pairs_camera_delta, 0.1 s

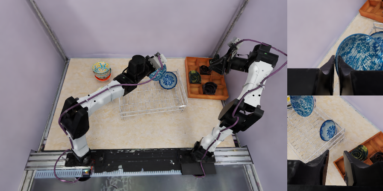R 346 -155 780, -76 -34 55, 61 -67 43, 30. L 48 -180 832, 58 -59 57, 62 77 17, 4. Camera 924, 2 -51 -86

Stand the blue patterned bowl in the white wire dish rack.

R: position x=+0 y=+0 z=+0 rotation rx=-0.1 ry=+0.0 rz=+0.0 grip=+1 | L: position x=+50 y=+32 z=+11 rotation rx=+6.7 ry=+3.9 rz=+9.1 grip=-4
